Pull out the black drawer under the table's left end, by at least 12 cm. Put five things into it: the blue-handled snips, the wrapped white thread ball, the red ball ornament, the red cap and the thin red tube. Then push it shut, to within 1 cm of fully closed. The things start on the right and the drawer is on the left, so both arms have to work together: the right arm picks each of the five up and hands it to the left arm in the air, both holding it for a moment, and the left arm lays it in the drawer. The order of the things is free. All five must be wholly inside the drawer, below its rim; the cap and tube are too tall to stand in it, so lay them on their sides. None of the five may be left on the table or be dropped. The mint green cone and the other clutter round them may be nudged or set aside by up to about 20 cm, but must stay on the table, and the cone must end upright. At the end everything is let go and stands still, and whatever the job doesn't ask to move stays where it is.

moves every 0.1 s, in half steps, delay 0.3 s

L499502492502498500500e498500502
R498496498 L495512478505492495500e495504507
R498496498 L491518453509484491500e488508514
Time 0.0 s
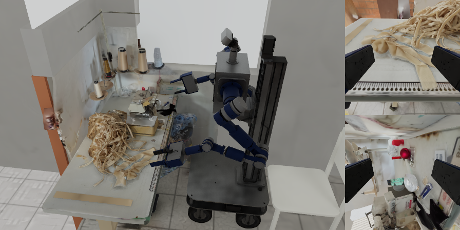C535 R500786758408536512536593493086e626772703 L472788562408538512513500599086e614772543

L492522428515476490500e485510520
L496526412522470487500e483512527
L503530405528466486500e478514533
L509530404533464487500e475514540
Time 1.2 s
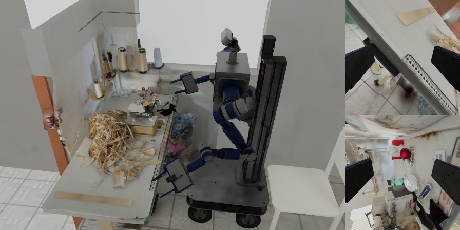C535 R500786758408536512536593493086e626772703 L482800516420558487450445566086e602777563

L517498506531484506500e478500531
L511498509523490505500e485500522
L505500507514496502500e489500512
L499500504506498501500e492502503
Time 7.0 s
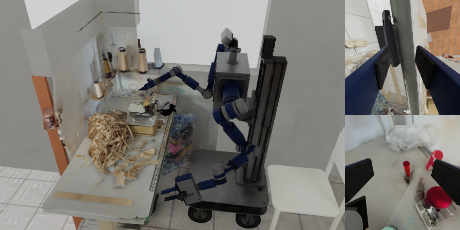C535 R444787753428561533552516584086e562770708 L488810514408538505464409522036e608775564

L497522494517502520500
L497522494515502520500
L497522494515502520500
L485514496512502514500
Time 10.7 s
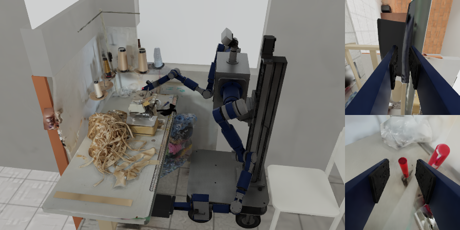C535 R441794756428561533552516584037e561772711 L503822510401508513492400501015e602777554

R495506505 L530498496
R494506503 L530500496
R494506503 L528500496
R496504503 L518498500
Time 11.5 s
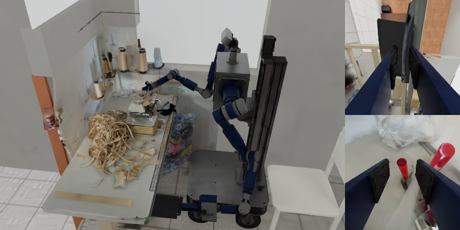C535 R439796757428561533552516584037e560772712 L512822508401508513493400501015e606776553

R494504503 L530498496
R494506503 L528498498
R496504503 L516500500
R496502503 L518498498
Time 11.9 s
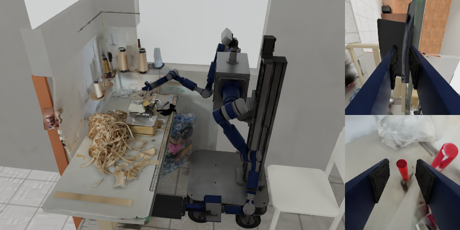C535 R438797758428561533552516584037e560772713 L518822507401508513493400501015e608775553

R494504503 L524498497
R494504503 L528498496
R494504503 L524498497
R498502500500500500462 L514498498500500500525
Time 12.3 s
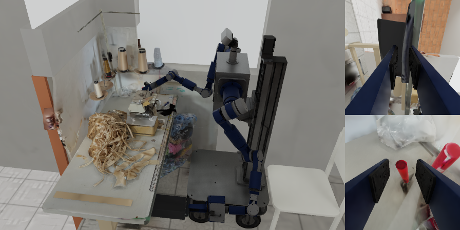C535 R437798758428561533552516584037e559771713 L522822507401508513493400501015e609774552

R500500500500500500462 L504498499500500500525
R500500500500500500485 L500500500500500500513
R500500500500500500487
R500500500500500500487
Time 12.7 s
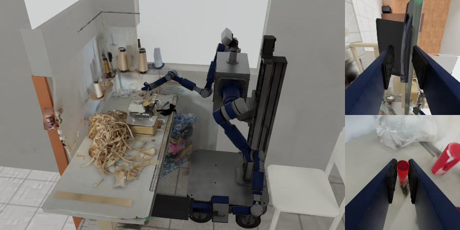C535 R436798758428561533552516584014e559771714 L526822506401507513493400501033e611773551

R500500500500500500487
R500496500 L512498498
R500494500 L524496499
R500492500 L528496498
R500492500 L526496496498502498500
R500492500 L514486500495504495500
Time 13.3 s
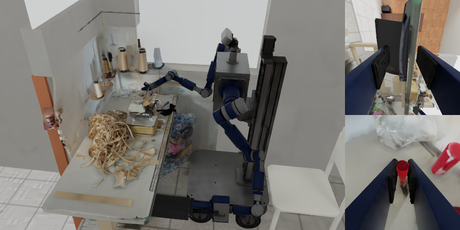C535 R436798758428561533552516584013e559771714 L528821506401507513493400501039e611773551

R500492500 L506478503491504493500
R500492500 L505474505491504493500
R502492500 L505474505491504493500
R502492500 L505476503491504493500
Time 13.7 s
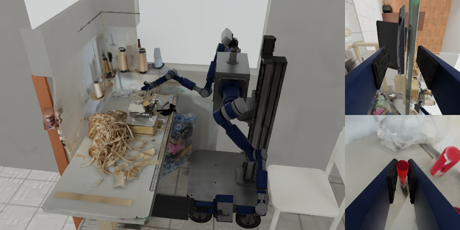C535 R436796759428561533552516584013e558771714 L531819506402510515491400504039e614771552

R500494500 L503480504493502495500
R502492498 L501480506491502495500
R504490497 L497476508489504493500
R504490497 L497476508489506491500
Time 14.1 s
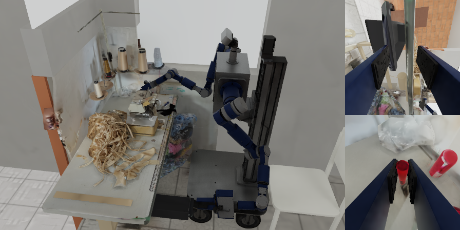C535 R437795759428561533552516584013e558771713 L532813507403515517487402512039e619768556

R504490497 L497476508489506491500
R504492499 L497478508489504491500
R506492497 L497482508489504491500
R510492497 L497484508491504493500
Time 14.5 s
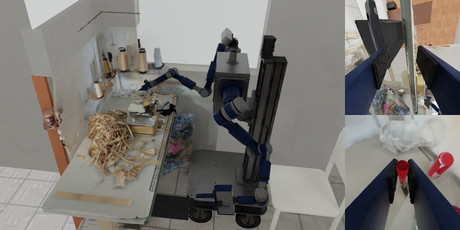C535 R437793758428561533552516584013e558771713 L531808509404521519483403519039e621766558

R510494497 L495484509491504493500
R510494497 L495486509491502493500
R507494495 L497488508493502495500
R506496497 L497490506493504495500
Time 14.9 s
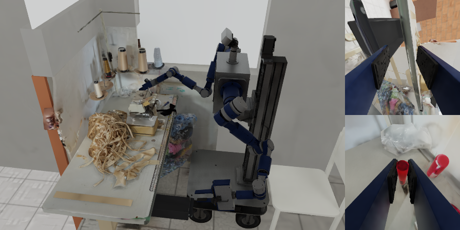C535 R438791758428561533552516584013e558770712 L530804511406528520478406527039e624764560

R504498497 L499492504495502497500
R506496497 L500496502498500498500
R510494497 L498496502498502498500
R510496497 L498496502
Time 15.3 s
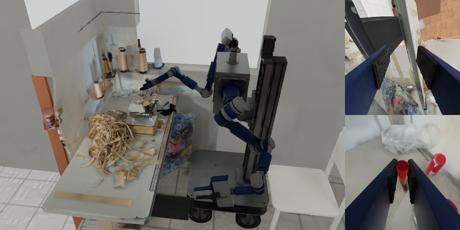C535 R440790757428561533552516584013e559771711 L529801512408532521475409532039e625762562

R508496497 L500496502498500498500
R508496497 L498496502
R508496497 L498498502498500498500
R506498497 L500498500
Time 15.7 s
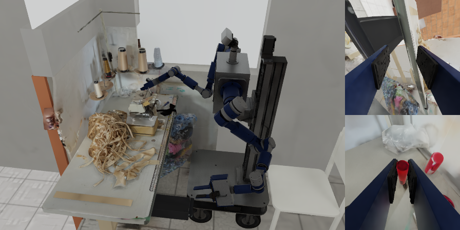C535 R442789757428561533552516584013e560771711 L529800513408534521474410534039e626762562

R506498497 L500498502498502498500
R506496497 L500498502
R506496497 L498496500498500498500
R506498497 L498496500
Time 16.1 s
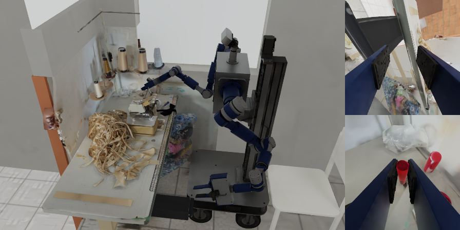C535 R443788756428561533552516584013e561771710 L529800513409535521474410535039e626762563

R508498497 L500498502498502498500
R508496497 L500498502
R506496497 L498498502498500498500
R504498499 L498498500
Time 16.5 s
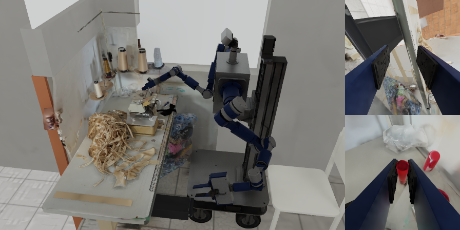C535 R444787756428561533552516584013e562771709 L529799514409536521473411537039e626761563

hold
hold
hold
hold
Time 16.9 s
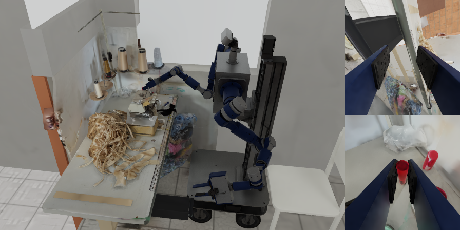C535 R445787755428561533552516584013e562771709 L528799514409537521473412538039e626761563

R504500499498500500490e500500500
R510504503492502499490e503504506
R521508505486502500490e506508513
R529508504480502501490e511512519
R536506501474500502490e511516525
R540500499472498502490e514518528
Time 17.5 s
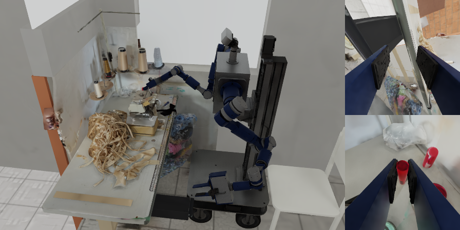C535 R447787755428563530553521582013e563772710 L528799514409537521472412538039e626761563

R545492492472496502490e517518532
R550482483472494504490e519520536
R555472474473488506490e523520537
R558466466476484505490e524518539
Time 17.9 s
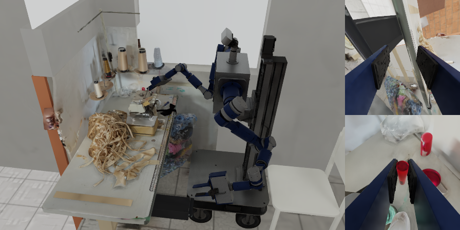C535 R455788755428567518552535578013e566775715 L528799514409537521472412538039e626761563

R563462457482480504490e524518541
R568462450486476504490e524516541
R570466448490474501490e524514539
R572472448496474501490e521512535
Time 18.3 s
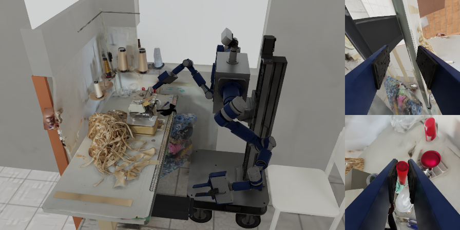C535 R468780747424565496541553574013e571780724 L528799514409537521472412538039e626761563

R570478450500474500490e520510532
R564486455502476498490e518508530
R556492464504480497490e513506524
R543498474504486497490e510504517
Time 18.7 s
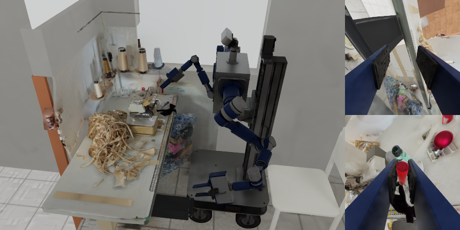C535 R481774738426564480528556578013e575782730 L528799514409537521472412538039e626761563

R526500484502492498490e505502509
R509500495e501500504
hold
hold
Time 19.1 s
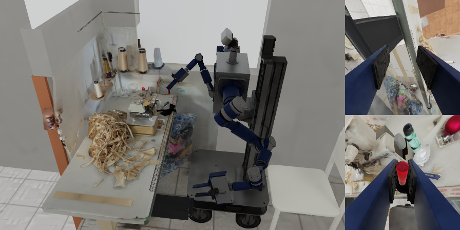C535 R492773731430565472518554582013e578783735 L528799514409537521472412538039e626761563

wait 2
R497500494498500500490e498500498
R491500477492498499490e495498491
R482500454483496496490e487494480
R476500431477494493490e480492468
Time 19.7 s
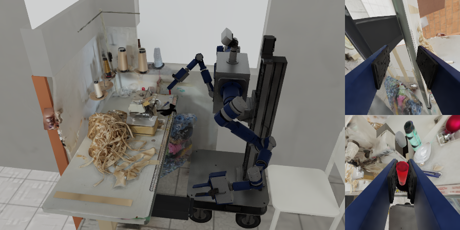C535 R492773730430566472518554582013e578783734 L528799514409537521472412538039e626761563

R471498407475492491490e476488459
R468494385472490490490e473486453
R472490367472486486490e471482450
R478488352474484485490e471478448
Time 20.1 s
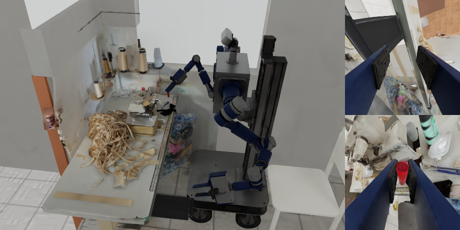C535 R488773719434564461517564575013e575782730 L528799514409537521472412538039e626761563

R486482338478482485490e474476445
R499478333484478486490e474472445
R511474331488478489490e477470447
R520472338493478491490e479470450
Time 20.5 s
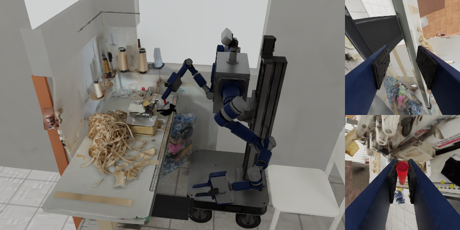C535 R483771689445561442518576563013e570778719 L528799514409537521472412538039e626761563

R530472349499480492490e480470454
R534474366501482496490e482470460
R535478386504484499490e487474465
R532482411506488501490e488478473
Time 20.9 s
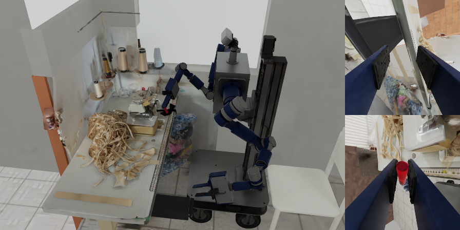C535 R487766651462561430515579560013e565771708 L528799514409537521472412538039e626761563

R526486436504490501490e491484481
R515492464502494502490e496490488
R504496487e499496496
R501498496
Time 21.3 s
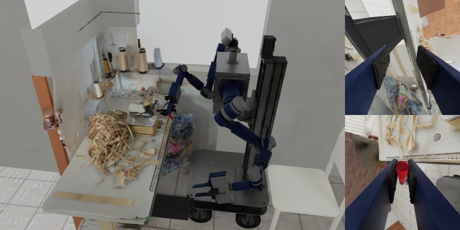C535 R493763633469563429509577563013e562767702 L528799514409537521472412538039e626761563

hold
hold
hold
L493500507500504500500e499502496
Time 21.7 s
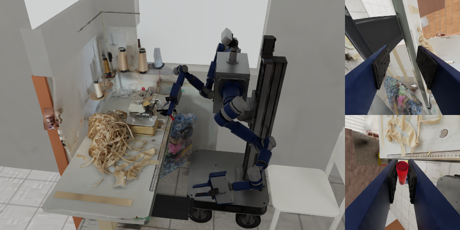C535 R494762630470563429508576564013e562766701 L528799514409537521472412538039e626761563

L469498526501512504500e494508487
L441494553501520510500e485516476
L416488578500530516500e475524465
L399480605501540520500e465532452
L394468628499546522500e456534445
L399456645498550527500e447536441
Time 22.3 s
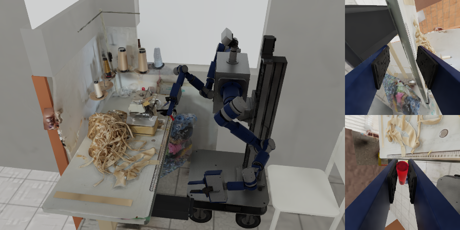C535 R494762630470563429508576564013e562766701 L520798522411533531481410540039e624764559

L413444659496554529500e439534438
L432436669496556531500e432532435
L457432669494556533500e427528435
L482430662492554533500e425522440
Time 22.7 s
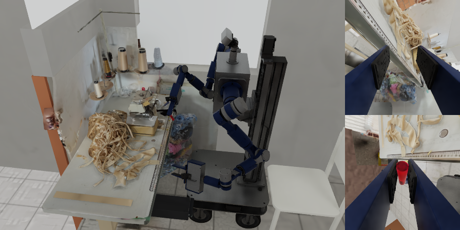C535 R494762630470563429508576564013e562766701 L499791550422518560511410542039e615770548

L505434651492552531500e423516442
L523440636494548529500e426510448
L536450616494544527500e431506453
L541460593495538523500e438502460
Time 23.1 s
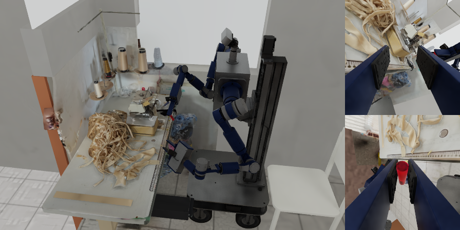C535 R494762630470563429508576564013e562766701 L491776586450506586547418533039e600776535

L540470571497530519500e449500469
L533480550496522513500e464498477
L520488528497514506500e478498487
L507496509499504504500e491500495
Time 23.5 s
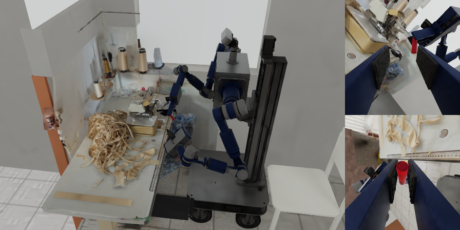C535 R494762630470563429508576564013e562766701 L499767609477503597569430518039e587777526

hold
hold
hold
hold
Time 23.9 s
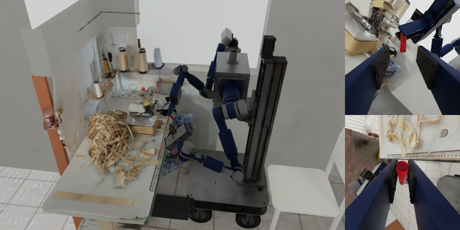C535 R494762630470563429508576564013e562766701 L502764614485503599574434514039e582777523

L497500521
L495500535
L495500535
L497500521
L496500517
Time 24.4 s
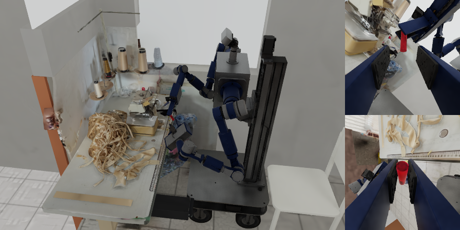C535 R494762630470563429508576564013e562766701 L502765617485504599574435514039e582777524

L497500519
L498500518
L498500514
L497500510
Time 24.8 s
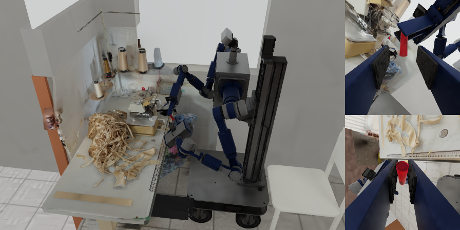C535 R494762630470563429508576564013e562766701 L501765622485504599574435514039e580779526

L497500508
L499500510
L499500510
L499500508
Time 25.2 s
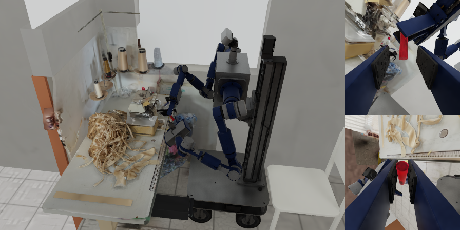C535 R494762630470563429508576564013e562766701 L501765624485504599575435514039e579779528

L499500504500500500461
L498500502500500500461
L500500500502500500484
L500500500500500500487
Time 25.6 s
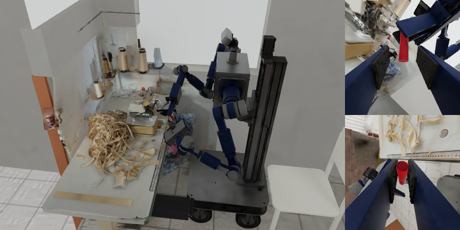C535 R494762630470563429508576564013e562766701 L501765626485504599574435514028e579780529

L500498500500500498487
L500500500500500498487
hold
hold
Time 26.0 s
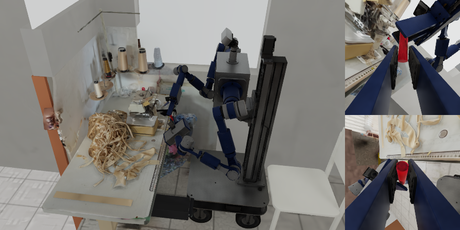C535 R494762630469563429508576564013e562766701 L500765626485504599574435514014e579780529

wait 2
R500500500500500500540
R500500500500500500540
R500500500500500500540
R500500500500500500534
R500500500500500500522
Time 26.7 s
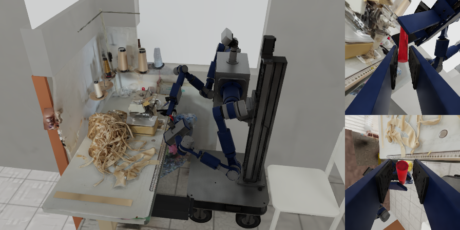C535 R494762630469563429508576564051e562766701 L500765626484503599574434514014e579780529

R500500500500500500506
hold
hold
hold
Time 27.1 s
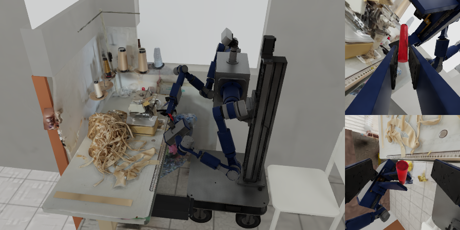C535 R494762630469563429508576564085e562766701 L500765626484503599574434514014e579780529

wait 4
L495502495498500502490e498500502
L481510480493494507490e501502506
L464520460486488514490e506502511
L449530438476482517490e507504519
L438538416468476519490e508506525
L432546390462472519490e510506529
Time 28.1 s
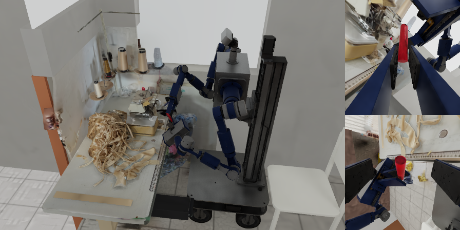C535 R494762630469563429508576564085e562766701 L498766623482507598576437519014e579780530

L433554364458466516490e511506533
L442560342455462510490e511506537
L460562324452460505490e512506541
L480562311453456496490e510504543
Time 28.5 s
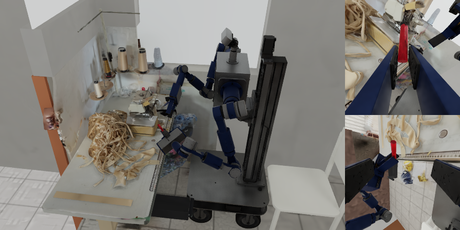C535 R494762630469563429508576564085e562766701 L485776603462527588577456547014e581781535

L508560305456454490490e510504543
L537556311459454483490e510502543
L561552326465456479490e508502541
L576544348471458478490e505500538
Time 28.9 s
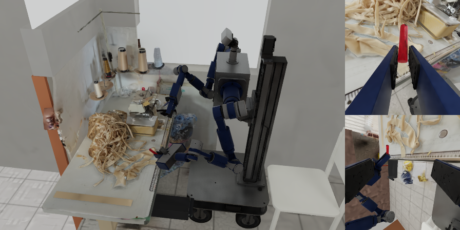C535 R494762630469563429508576564085e562766701 L478789565439553559557479579014e583782544

L584536373479462479490e505500536
L579528402483470480490e504500528
L564520435490478483490e503500520
L540510464495486491490e502500514
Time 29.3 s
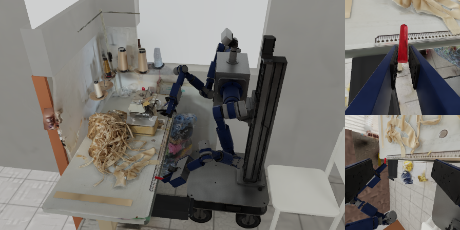C535 R494762630469563429508576564085e562766701 L494800526436575519524496597014e585782552

L514504488498494498490e501500508
hold
hold
hold
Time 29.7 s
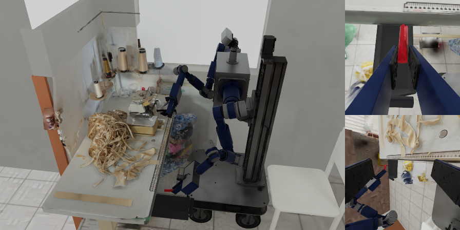C535 R494762630469563429508576564085e562766701 L502803517441580508513500599014e585782555

hold
R491514523506504499500e501504506
R472548587520516497500e503514522
R457584671536534495500e508526541
R461604746550548493500e512536559
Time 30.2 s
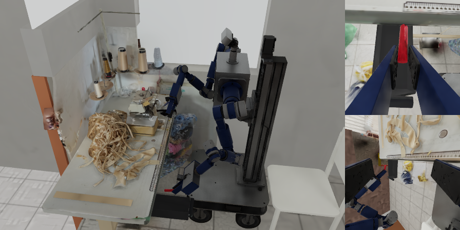C535 R494762630469564429509576565085e562767702 L502803517440580508513500599014e585782556

R484604797557556488500e514538571
R522584818558562484500e515536577
R556554803552564483500e517530576
R578526756542560484500e516524571
